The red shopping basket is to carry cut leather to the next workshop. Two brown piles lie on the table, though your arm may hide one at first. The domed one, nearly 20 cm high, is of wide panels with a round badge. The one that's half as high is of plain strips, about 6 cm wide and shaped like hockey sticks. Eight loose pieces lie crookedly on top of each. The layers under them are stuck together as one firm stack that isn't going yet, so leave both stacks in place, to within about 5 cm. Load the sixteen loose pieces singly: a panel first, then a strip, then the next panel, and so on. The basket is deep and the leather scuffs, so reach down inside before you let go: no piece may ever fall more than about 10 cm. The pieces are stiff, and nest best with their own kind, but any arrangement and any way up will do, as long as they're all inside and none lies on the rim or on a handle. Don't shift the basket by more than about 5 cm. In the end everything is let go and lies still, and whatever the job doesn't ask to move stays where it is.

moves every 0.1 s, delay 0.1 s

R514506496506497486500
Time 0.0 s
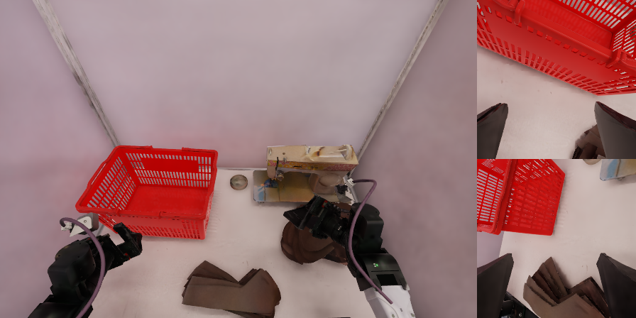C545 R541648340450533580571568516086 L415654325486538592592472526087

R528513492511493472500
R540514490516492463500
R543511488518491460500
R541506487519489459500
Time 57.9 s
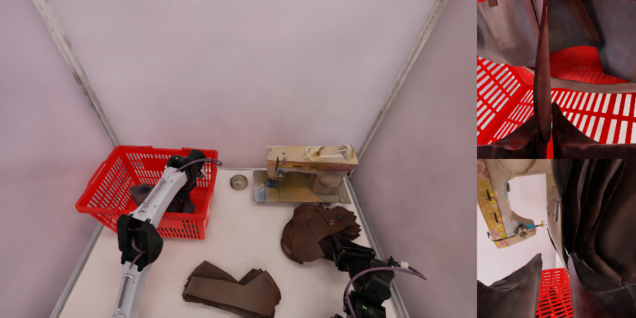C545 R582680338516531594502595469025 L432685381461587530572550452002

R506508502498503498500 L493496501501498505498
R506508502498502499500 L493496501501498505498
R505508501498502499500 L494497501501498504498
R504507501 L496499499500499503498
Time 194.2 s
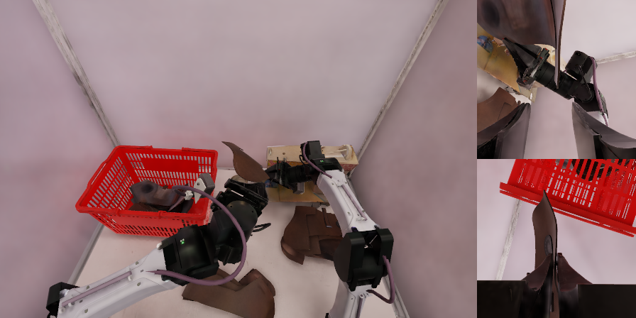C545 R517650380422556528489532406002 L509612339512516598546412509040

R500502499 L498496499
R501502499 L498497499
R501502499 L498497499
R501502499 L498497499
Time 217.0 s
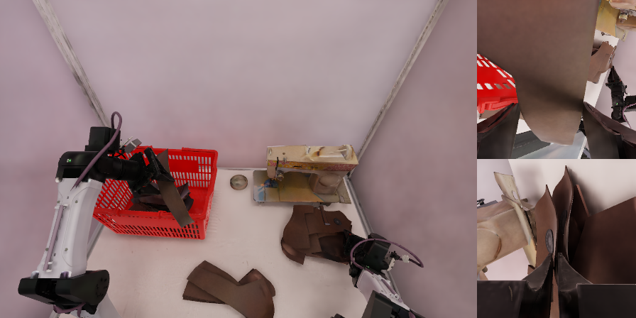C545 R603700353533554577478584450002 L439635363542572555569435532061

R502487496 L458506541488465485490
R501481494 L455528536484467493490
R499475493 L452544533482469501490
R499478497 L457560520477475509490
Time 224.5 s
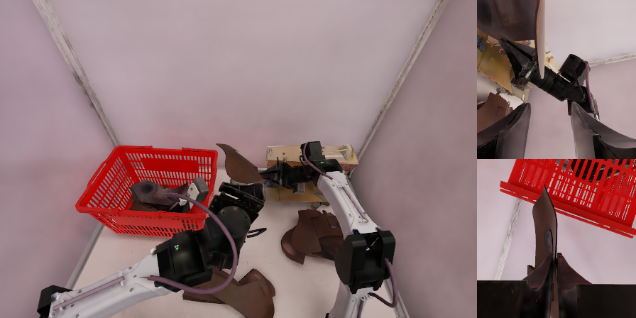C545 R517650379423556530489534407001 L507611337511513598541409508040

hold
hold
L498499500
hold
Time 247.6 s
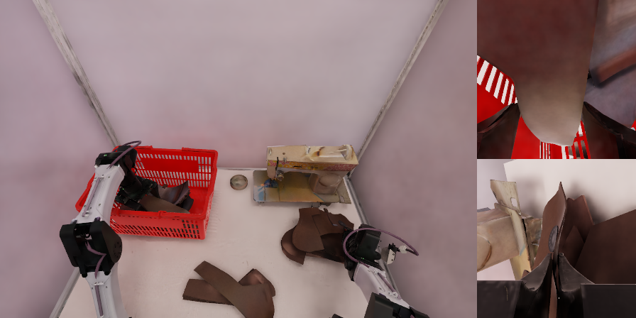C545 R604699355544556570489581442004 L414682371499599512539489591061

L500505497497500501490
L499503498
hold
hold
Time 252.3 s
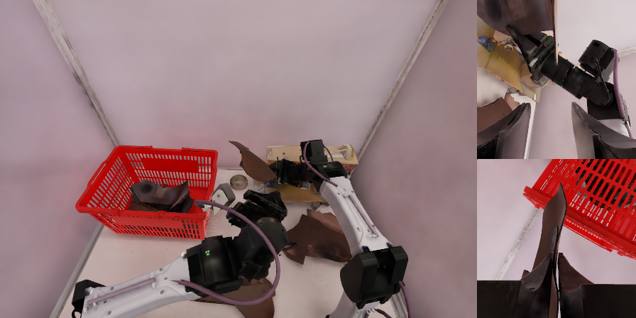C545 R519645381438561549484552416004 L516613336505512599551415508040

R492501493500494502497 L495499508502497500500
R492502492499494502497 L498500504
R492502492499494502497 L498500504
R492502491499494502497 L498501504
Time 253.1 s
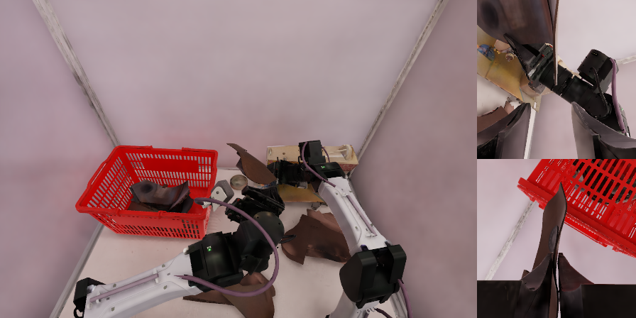C545 R517645380435560547487553416004 L516614337503511599552415508040

R501501498 L498498500
L499498499
L499499499
hold
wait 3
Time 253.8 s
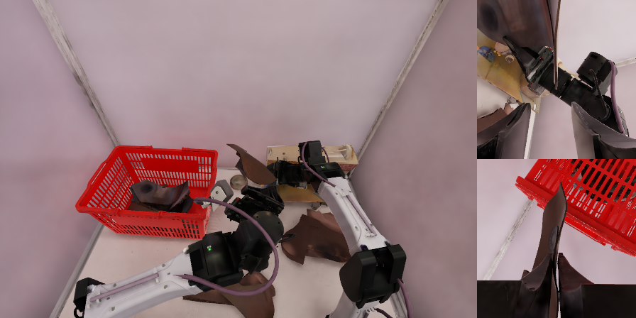C545 R517645379434560546488552415004 L515613338502511599551415508040

hold
hold
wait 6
L501500513499499500500
L503501526499497500500
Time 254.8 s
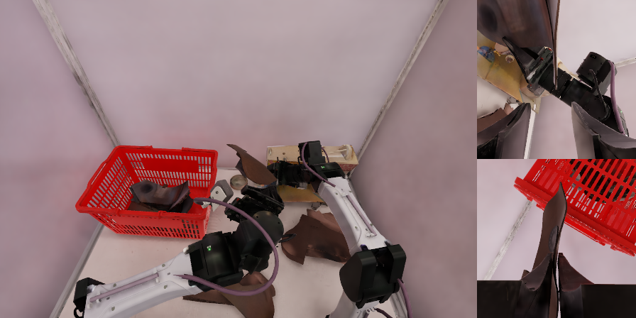C545 R517645379434560546488552415004 L515613338502511599551415508040

L505501535499496500500
L512506537499497501500
L517514529498500503500
L518516521498501504500
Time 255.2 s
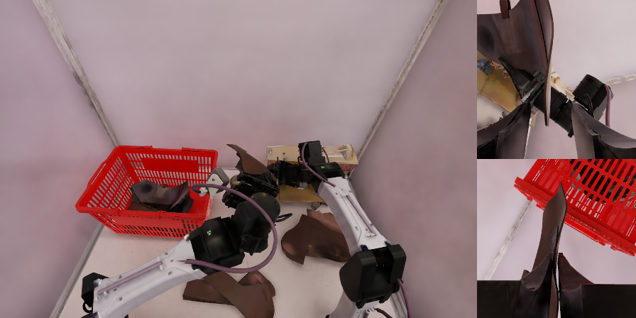C545 R517645379434560546488552415004 L513611347496510599549413511040

L514511513498502503500
L511506508
L509505505
L509506505
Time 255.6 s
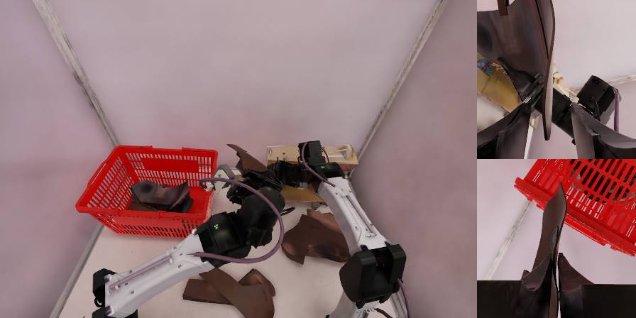C545 R517645379434560546488552415004 L515612350496511599550414511040

L510508505
L510507505499501502490
L509507505499501502490
L506507504499501502493
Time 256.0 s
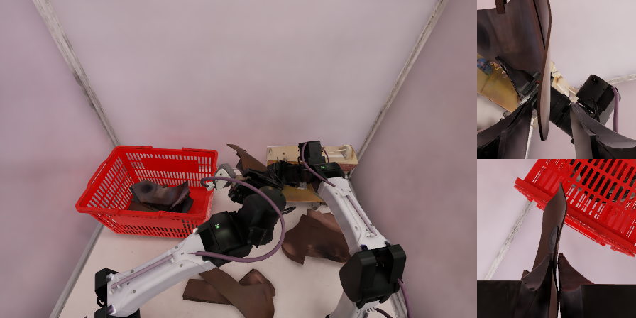C545 R517645379434560546488552415004 L517613350497512599551415511030

L502504502
hold
hold
L499498499501500500470
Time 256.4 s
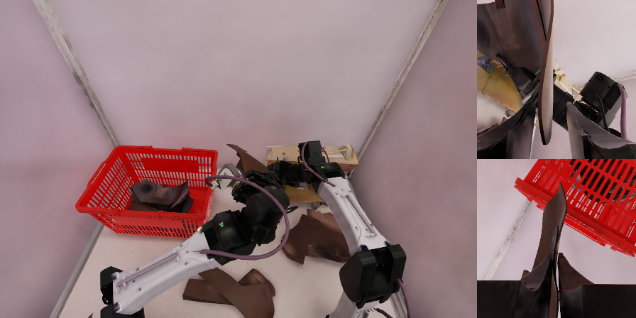C545 R517645379434560546488552415004 L518615351498512599552415512030

L499498499501500500470
L499498499501500499480
R500498501 L498500499
R500498501 L498500499
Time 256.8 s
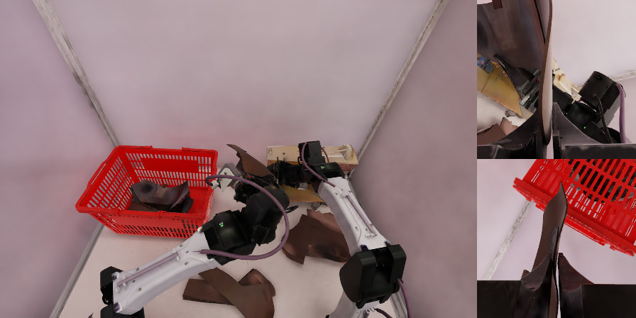C545 R517646379434560545488551415004 L518614351498512599552415511002

R500498501 L498500499
R500498501 L498499499
R500498501 L498499499
R499498501 L498499499
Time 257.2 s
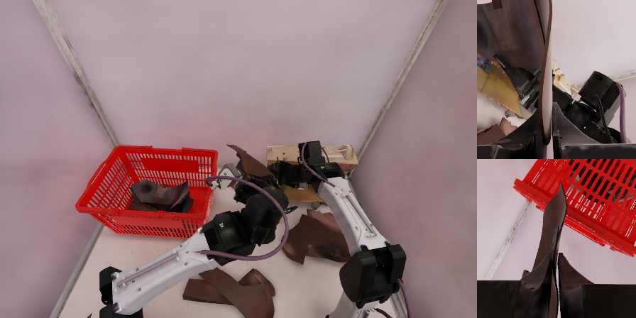C545 R517646379435561545488551415004 L518615351498512599552415511002

R499498501 L498499499
R499498501 L498499499
R500498501 L498499499
R500498501 L498499499
R500498501 L498499499
R499498501
R499498501 L498499499
R499498501
R500498501
R500498501
R499498501
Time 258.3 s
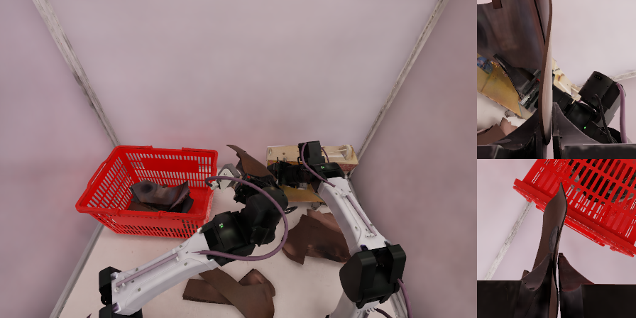C545 R517646379435561545488551415004 L518615351498512599552415511002

R499498501
R499498501
R500498501
R500498501
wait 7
R500498501501500500517
R500498500501500500517
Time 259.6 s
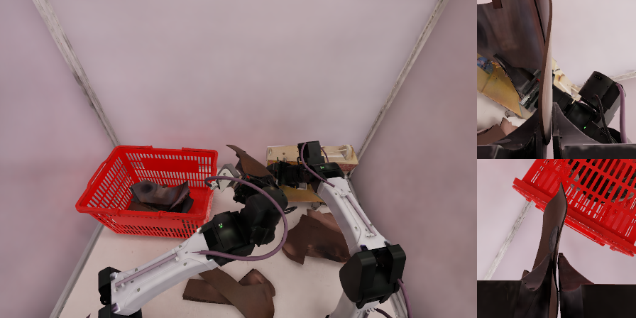C545 R516646379434560545488551415004 L517614351498512599551415511002

R500499500501500500515
R501504497 L503498500
R501505497 L503499500
R501505497497500499500 L503499500
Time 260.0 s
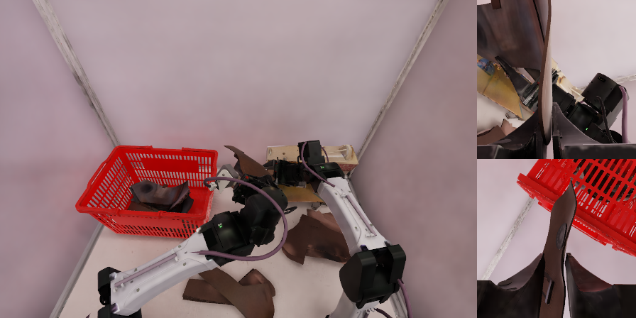C545 R516644380434558547488554416019 L517615351497512599551415512002

R501505497 L503499501
R508499490496499499500 L503499501
R515494484495499499500 L503499500
R521488479496499499500 L503500500499502504498
R524484475498498499500 L503501500499503508498
R524483476500498498500 L492492502499506520498
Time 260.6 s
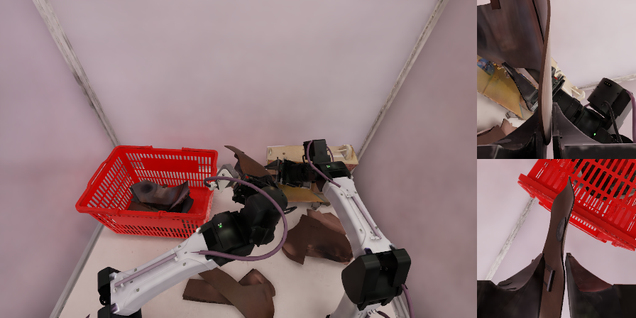C545 R520642377434559547487552416019 L516614351497512599552415512002

R524484478502497497500 L484487505498510530498
R517493482501497496500 L470482510497511537498
R512501486501497496500 L457479514496511539498
R506508490500496495500 L449493515493510541498
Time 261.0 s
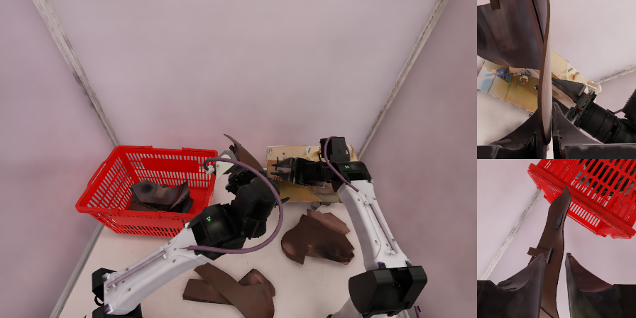C545 R528634372436558551487557419019 L511609352501513599571430508002

R503512493500496495500 L445506513489511542498
R502516495500497495500 L442520512485511541498
R501518497500497494500 L440527511482510539498
R500521498500498494500 L439536511479510537498
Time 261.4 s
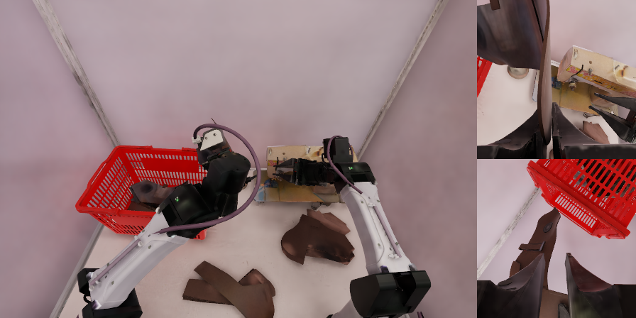C545 R529634370436558551491560420019 L492611359500525597594467508002

R500521500501498493500 L440541510477510535498
R499523502502499493500 L441548510474509533498
R499523503503499493500 L442550510473509531498
R498522504503499492500 L445554512472509529498
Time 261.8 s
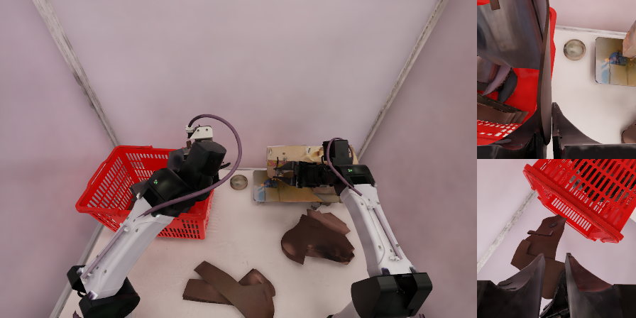C545 R529636370438559552493562422019 L471623363493546588600502507002

R496521504503498492500 L448559516471508529498
R496521505504498492500 L452568521469509529498
R496523504503498492500 L455576524467509529498
R497524503503498492500 L459580527467510527498
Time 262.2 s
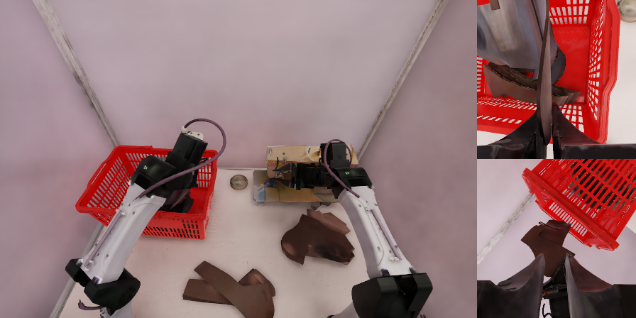C545 R528639371440559554496565424019 L454638368482565574596529497002

R496522503503498492500 L460581528468510525498
R496521503503498493500 L468577528471510521498
R496519503502498493500 L475573527474510517498
R497519502502499494500 L483564524478509513498
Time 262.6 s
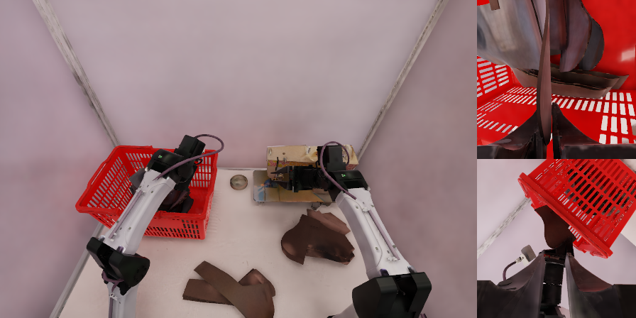C545 R528641371441560555499567426019 L443656375472577557587546482002

R498518502501499494500 L487556521482508510498
R498519501500499495500 L490543516487506507498
R498517501500499495500 L491533514491504505498
R498516501500499496500 L494520511495502503498
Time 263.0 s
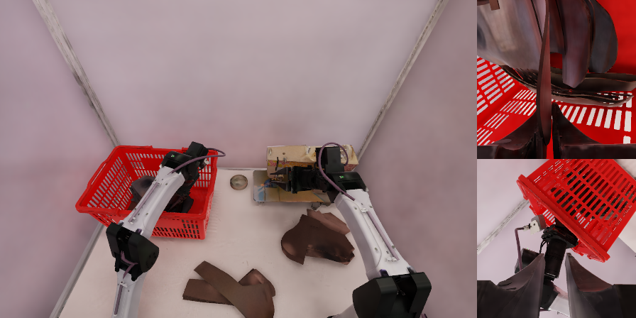C545 R527642372442560556501569427019 L439672379467583544579550465002

R498516500499499496500 L496514509
R498514500499499496500 L498512509
R498514500499499496500 L498510507
R498514500499499496500 L497509506
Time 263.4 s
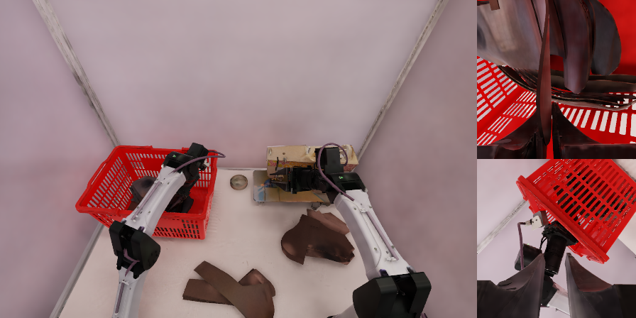C545 R527643372443560556502569428019 L439673380467584543578550463002

R499513500499499497500 L497510506
R500510501 L497509505
R501505502 L498507504
R500502502 L500502503
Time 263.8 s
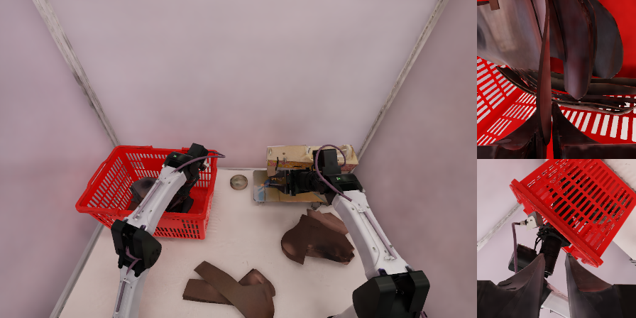C545 R527646371444562555504568427019 L438676381466584542578550462002

R500501501 L501498502
L502498502
L501499501
L501499501
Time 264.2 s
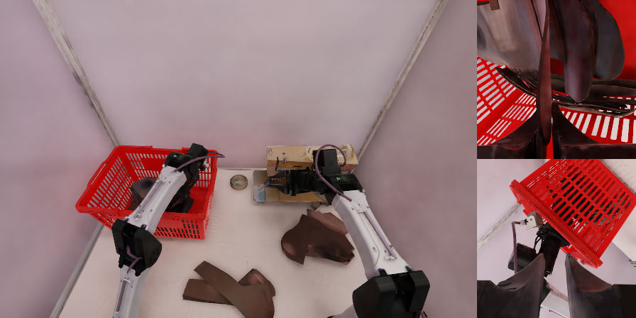C545 R527646371444562555504569427019 L438676382466584542578550463002

hold
hold
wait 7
L500500500500500500518
L500500500500500500518
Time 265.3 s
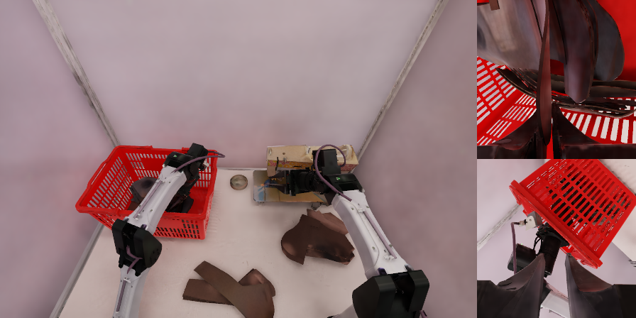C545 R527646371444562555504568427019 L438676382466584542578550463002

L500500500500500500516
hold
hold
hold
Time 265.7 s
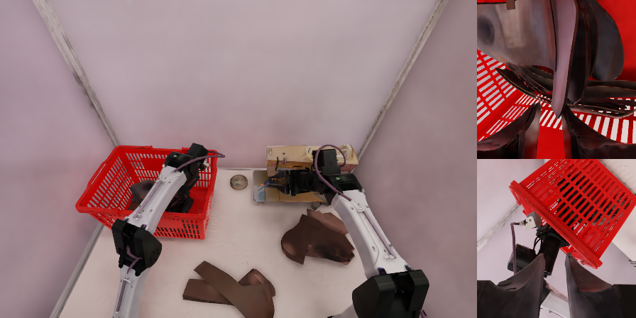C545 R527646371444562555504568427019 L438676382466584542578550463019

hold
L505486493502499499500
L510472486504499498500
L521454471505507498500
L528442456504514498500
L536432441503526499500
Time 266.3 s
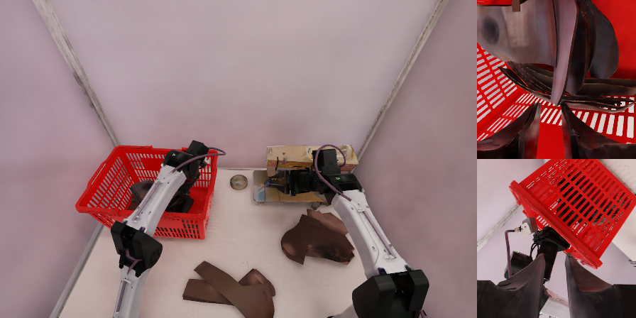C545 R527646371444562555504568427019 L443669379469583547578550463019

L539424433503534498500
L538437429499539499500
L538454429495542500500
L539483430488543504540
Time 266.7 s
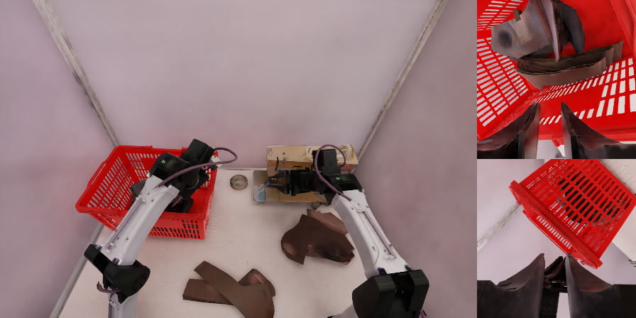C545 R527646371444562555504568427019 L455647363489579560567551446019

L541501430485543506540
L542517431482543507540
L541524430482543507526
L539531434481542506522
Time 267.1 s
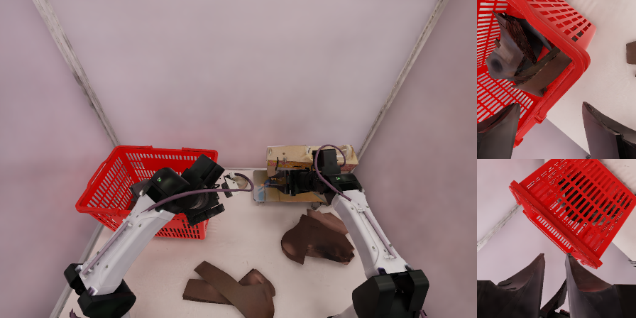C545 R527646371444562555504568427019 L468645344509585552538545419067

L538536438482542505511
L536546446481542505500
L536554452481542505500
L535561458481542504500
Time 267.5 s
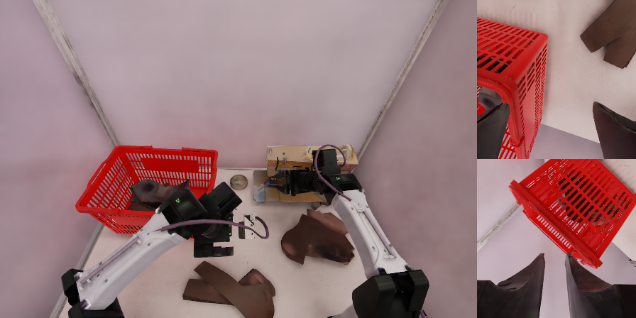C545 R527646371444562555504568427019 L479657327517594530500530405083

L535566461481542502500
L534574462481542501500
L534580463481541501500
L528581467483534502500
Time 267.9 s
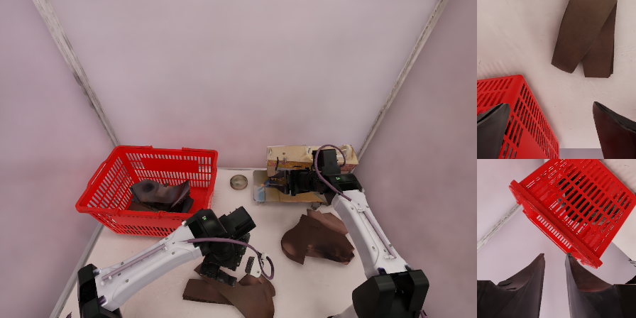C545 R527646371444562555504568427019 L488679315517598504459510409083

L521581471484527503500
L511564476488517502500
L503547480491511501500
L502526485494507500500
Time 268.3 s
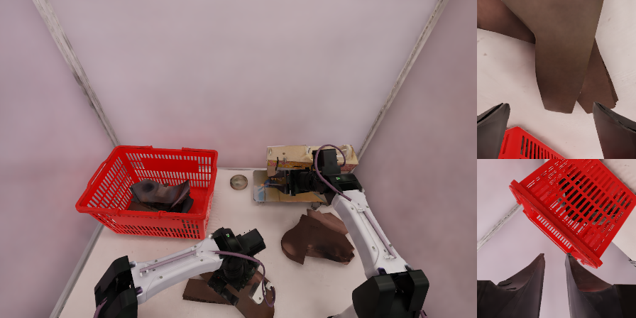C545 R527646371444562555504568427019 L492699310512599491444499417083

L501515487495505500500
L500509488495504500500
L497509487494504501500
L495509486494504502500
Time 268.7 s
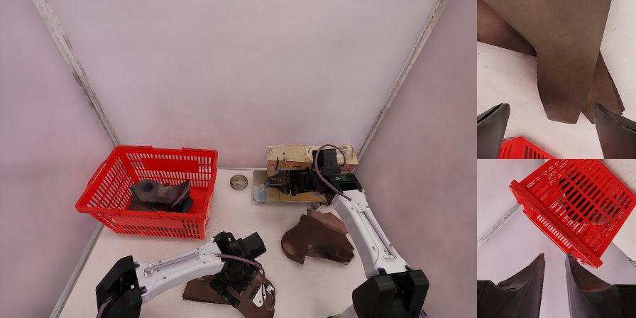C545 R527646371444562555504568427019 L493701310514599491442501419083

L494509486493504502500
L494509487494503503500
L496506490496502502500
L496504493497501502500
